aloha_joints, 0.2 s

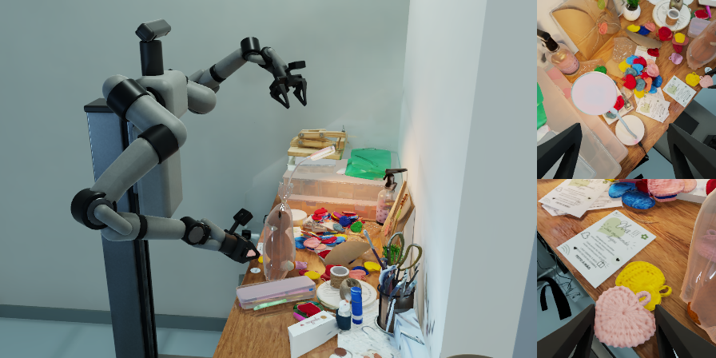R joints 35 60 -29 -136 7 12 2, 260 -38 34, 60 59 -54, 70 -72 0, 46. L joints 27 76 83 -139 54 68 -74, 368 290 414, 44 -52 -73, -77 -64 0, 67. Camera 452 -1473 794, -9 93 -34, 100 10 0
[0.477, 1.319, 1.446, -2.421, 0.949, 1.188, -1.293, 0.74, 0.613, 1.052, -0.505, -2.380, 0.120, 0.207, 0.029, 0.51]

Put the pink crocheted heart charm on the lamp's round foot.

[0.477, 1.319, 1.446, -2.421, 0.949, 1.188, -1.292, 0.74, 0.516, 0.852, -0.652, -2.331, -0.035, 0.334, -0.041, 0.46]
